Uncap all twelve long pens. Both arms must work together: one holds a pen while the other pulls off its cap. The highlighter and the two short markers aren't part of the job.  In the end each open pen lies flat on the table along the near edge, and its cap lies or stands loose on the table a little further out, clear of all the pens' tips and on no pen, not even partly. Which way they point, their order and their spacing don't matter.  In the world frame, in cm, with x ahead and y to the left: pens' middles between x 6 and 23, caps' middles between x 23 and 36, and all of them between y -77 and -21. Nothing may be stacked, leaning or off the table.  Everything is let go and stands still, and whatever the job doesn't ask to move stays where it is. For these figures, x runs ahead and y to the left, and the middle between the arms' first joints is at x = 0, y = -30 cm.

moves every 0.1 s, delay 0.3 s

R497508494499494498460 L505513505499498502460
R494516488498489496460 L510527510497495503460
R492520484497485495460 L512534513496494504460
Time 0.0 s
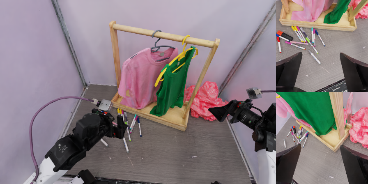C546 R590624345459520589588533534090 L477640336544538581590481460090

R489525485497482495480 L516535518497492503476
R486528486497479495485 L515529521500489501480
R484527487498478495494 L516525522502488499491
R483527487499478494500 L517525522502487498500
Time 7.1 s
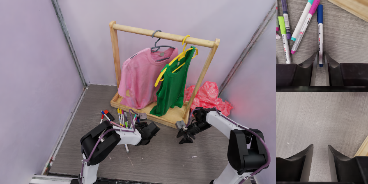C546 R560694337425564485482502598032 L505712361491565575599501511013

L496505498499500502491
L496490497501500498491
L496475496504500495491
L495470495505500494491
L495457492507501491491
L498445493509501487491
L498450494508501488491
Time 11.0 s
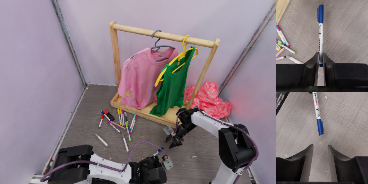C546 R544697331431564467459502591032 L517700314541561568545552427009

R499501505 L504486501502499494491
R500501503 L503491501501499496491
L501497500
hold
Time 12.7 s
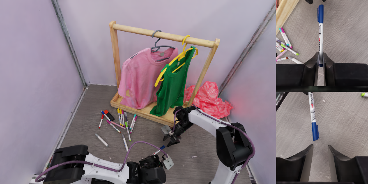C546 R540695333432564465454500589032 L518696314544556570548551428009

R502499497
R502499497
R501499498
hold
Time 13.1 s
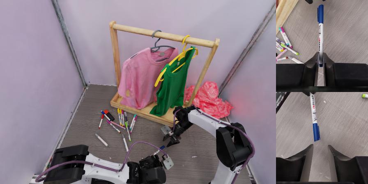C546 R540695332432564464453500589032 L517696314544557570547551428009

hold
hold
hold
hold
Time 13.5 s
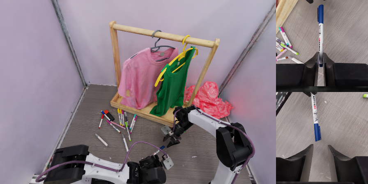C546 R540695332432564464453501588032 L517696314544557570548551428009

R493502493499497500500
R487503487499493499500
R482503483499491499500
R479503480499490499500
R484503484499492499500
R489503489499494499500
R495503494499497499468
R497503497499499499468
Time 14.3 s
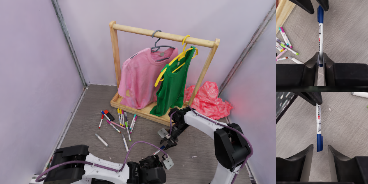C546 R535695327436564458446501584032 L518696314544557570548551428009

R498503499499499499479
R499503498499499499488
R499503498499499499488
R498503499499499499488
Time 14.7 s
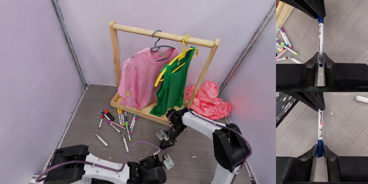C546 R533695325437564456444501583013 L518696314544557570548551428009

R504506502501499497490 L495503499500501502491
R510508507502500495490 L491506498500501504491
R517509512504500493490 L486510498500501506491
R523511517506501490490 L480513497500501508491
R528511520508500488490 L474514496500501511491
R534511525509501486490 L468515495500501513491
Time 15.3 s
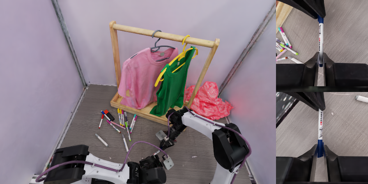C546 R533695325438564455443502582013 L518696314544557569547551428009

R539508528507501490490 L468511492501500510491
R542506531505500494490 L469507490501500506491
R547505526502507498490 L484503492499498502491
R545503513499512501490 L503496497498495497491
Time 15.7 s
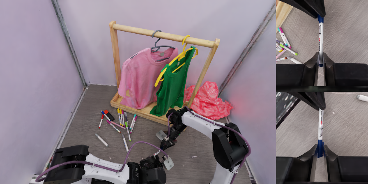C546 R535696326440566455443503582013 L517696313544558569547550427009

R535500504498512501490 L508495501498494496491
R537499503499515501490 L521495500496493495491
R536494508503518502490 L528498500494491494491
R530492506504515503490 L523501500495492496491
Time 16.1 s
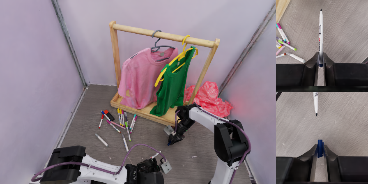C546 R549699334439569462451505587013 L515697310543560567546550426009

R533492511506519503490 L527503500493491495491
R535493514506520503490 L527504498492491494491
R528494511505518503490 L524503499493492495491
R531494513505520504490 L528505498492492493491
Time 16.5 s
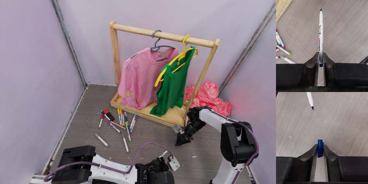C546 R561700335434569470465507593013 L525695309543560567553544427009

R533494514506521504490 L528506498491491493491
R526494511505518504490 L524506499492492495491
R531494513506520504490 L528506499492491493491
R533494514506522503490 L529506499492490493491
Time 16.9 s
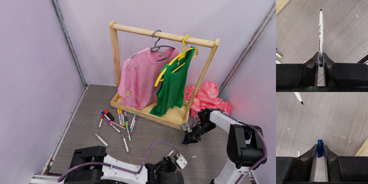C546 R571700337430569483482506598013 L535695308542561567561535429009

R527494512506519503490 L523506500493492494491
R532495513506521503490 L527507500492491494491
R535495515507522503490 L527508499492491493491
R529495513506519503490 L524506500493492494491
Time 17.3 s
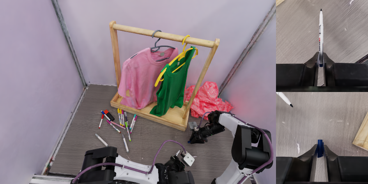C546 R582701339427568497500504600013 L546696307542562566569525432009

R534495514507521502490 L527508500493491493491
R535496515507521502490 L527509499493491493491
R529496513507518502490 L524508500494492494491
R534497514507520502490 L525510500494491494491
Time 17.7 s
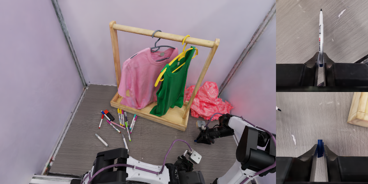C546 R592702341428568513520503598013 L556697306542562566576515437009

R537499514507522502490 L525512500494491494491
R531498513506519502490 L522509500495492494491
R532502513506520502490 L518513500495493495491
R528505513506519501490 L510514500496493496491
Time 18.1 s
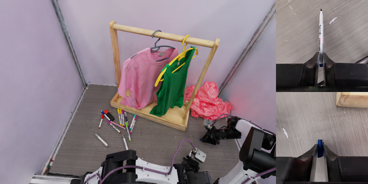C546 R602703343431568526536500593013 L566699305542562566581506442009

R527508512506518502490 L511513501497494496491
R519510509504514503490 L505516502498495499491
R511510508502509504490 L499518503499497502491
R503513505500505505490 L496517504499498504491
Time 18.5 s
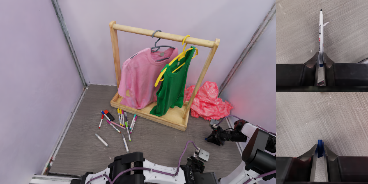C546 R611706344437568539552499585013 L573702304542562566585497448009

R499511503500504505490 L495513504500498503491
R500506504501503504490 L494511503500499503491
R502501506503503503490 L493510503500499504491
R503500507503502503490 L492511503500499504491
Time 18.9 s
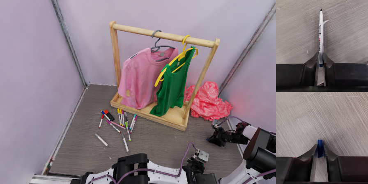C546 R614709345440567543559500581013 L574706304541563566586496450009

R503500508503502503490 L491514504500499505491
R504500509503502502490 L490515503500499505491
R505500508503502501490 L490513504501499505491
R505500508503502501490 L491511503501500505491
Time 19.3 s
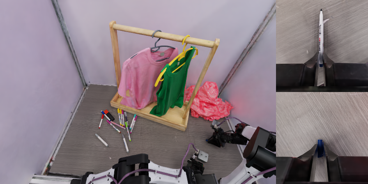C546 R614711345439567543559502581013 L574708304540564566587497450009

R506500507503502501490 L491509503501500504491
R506500507503502501490 L491509504501499504491
R505500507503502501490 L491509504501499504491
R505500507503502500490 L491509504501499504491
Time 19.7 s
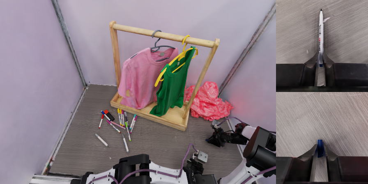C546 R614711345438566543559503581013 L574709304539564566587498450009

R505500506503502500490 L491508504501500504491
R504500504 L492508503501500504491
R504500503 L492507502500500503491
R503500502 L494504502
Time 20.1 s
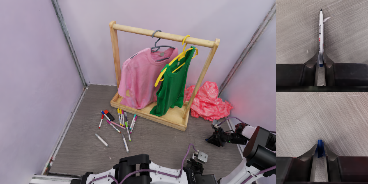C546 R614711346438565544560503580013 L573709304539564566587498450009

R502500501 L496502502
L499500502
L500498502
L500498502
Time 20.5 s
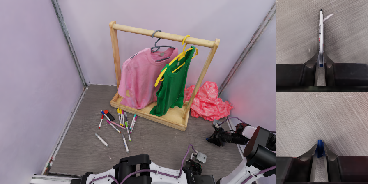C546 R615711347438564546561502579013 L572712304537565566587501450009

L500498501
L500498501
L500498501
hold
L501498499
L501498498
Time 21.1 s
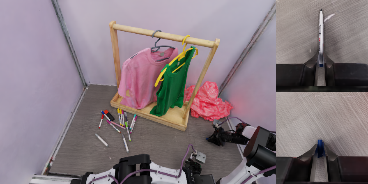C546 R615711347439564546561501579013 L571712305537565566587501451009

L501498498
R500500499499500500514 L501499498500500500514
R500501499500500500511 L501499499500500500508
R501500499500500500510 L501498499500500500507
R500500500 L501499498
L501499498
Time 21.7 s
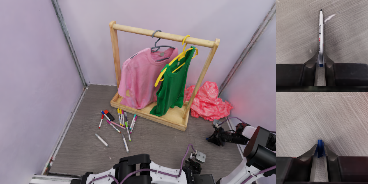C546 R615711347439564546561501579019 L571712305537565566587501451014

L501498498
hold
R500490503503499498500 L503485500500500497500
R502481505506499496500 L505472500500500494500
R504467508510499493500 L508452500500500490500
R506453510514500489500 L510432500500500485500
R506452510514500489508 L499434509500497486511
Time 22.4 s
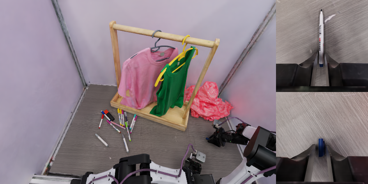C546 R615711347439565546561501579024 L571712305537565567587501451017

R504460507512500491508 L486445518500494489511
R501475504507500495507 L478467521500493494508
R500487501503500498500 L467488527500491499500
R499490500 L464498530500489500500
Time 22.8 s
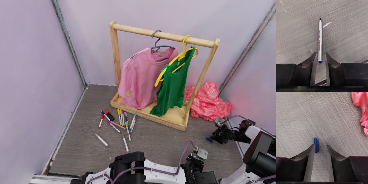C546 R617701349445564553560487579028 L572699305541562567587494451023

R499490501 L461497531500488499500
R499490501 L473490524501490496500
R499490501 L474484524501490494500
R499490501 L472484524502489494500
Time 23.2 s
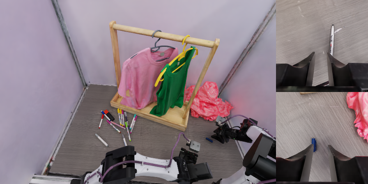C546 R617699350446564554560484578032 L562696312536563569590495457028

R499491501 L465489527502488495500
R500493501 L474489523502489495500
R500496501 L473490523502489495500
L471491521502488494500
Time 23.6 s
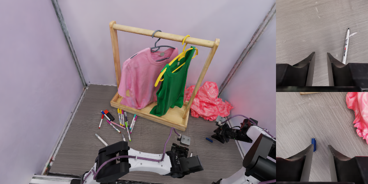C546 R618698350446564555560483578032 L553696319529564571594496465028

L461494523502487496500
L471492520502489495500
L471491520503488494500
L468494518503488495500
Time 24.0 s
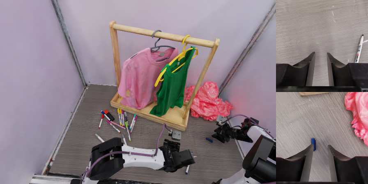C546 R617696350447564555560482578032 L543696325522565573596497474028

L459498519503487496500
L469495517503489496500
L469494517503488495500
L468495515503488495500
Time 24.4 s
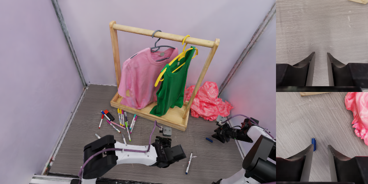C546 R617696350446564555560482578032 L533696329515565575598497483028

L457499514503486496500
L466498513503488497500
L466498511503488497500
L464500509503488497500
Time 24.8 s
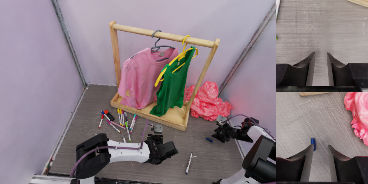C546 R617696350447564556560482578032 L522697333508565576600496493028

L454504508502486498500
L463501508503488498500
L464501507503488498500
L464503504503488498500
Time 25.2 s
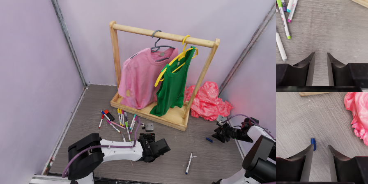C546 R617696350447564556560482578032 L512698336501565576600496503028

L458507503503487499500
L462505504503487499500
L469504503504489498500
L475505502504490498500
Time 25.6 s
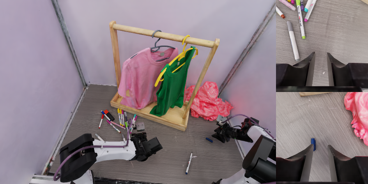C546 R617696350447564556560482578032 L501700337493565576599495513028

L477506502503491498500
L481504503504492498500
L484503503504493498500
L486502503504493498500
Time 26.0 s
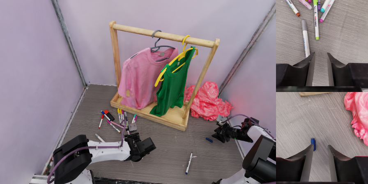C546 R617696350447564556560482578032 L492702337487565575598495522028

L487501503504494498500
L487501503504494498500
L486502503504494499500
L489501503504495499500
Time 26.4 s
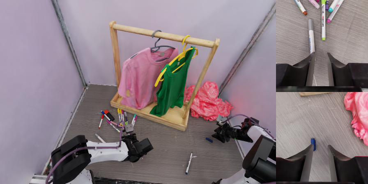C546 R617696350447564556560482578032 L488703337484565574596495526028

L492500504504496499500
L494499504504497499500
L494499504504497499500
L495498504504497499500
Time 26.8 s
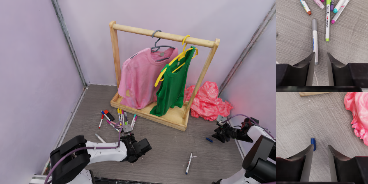C546 R617696350447564556560482578032 L486704336482565574596494529028

L495498504504497499500
L497498504503498499500
L499498503502498499500
L500499502
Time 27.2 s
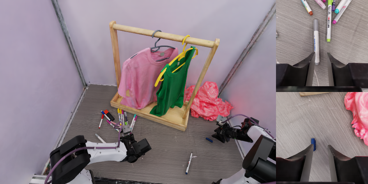C546 R617696350447564555560482578032 L485705337481564574595494530028

hold
hold
hold
hold
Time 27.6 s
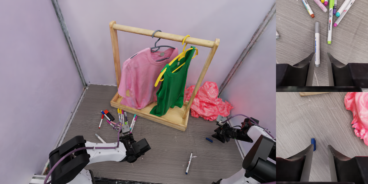C546 R617696350447564555560482578032 L484704337480563575595492532028

L495509500498499503500
L490518500496498507500
L488524499495498510500
L488528496493499512500
L491523495494500509500
L494516495496501507500
